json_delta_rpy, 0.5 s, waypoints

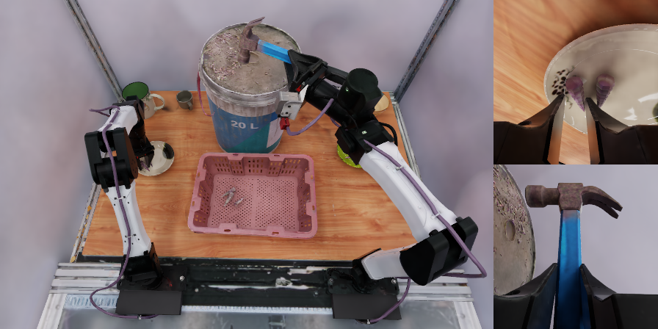R 391 -71 485, 61 78 13, -1 -16 99, 25. L 387 406 23, -7 22 -97, 56 -80 -23, 25. Camera -175 5 968, 51 3 -86, 2 -100 -2

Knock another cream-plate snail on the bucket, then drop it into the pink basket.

{"right": {"position": {"x": -0.6, "y": 0.0, "z": 0.5}, "rotation": {"roll": 0.2, "pitch": -0.1, "yaw": -0.3}, "grip": 0.00}, "left": {"position": {"x": 17.7, "y": 10.0, "z": 5.0}, "rotation": {"roll": 0.5, "pitch": -3.0, "yaw": 0.6}, "grip": 0.27}}
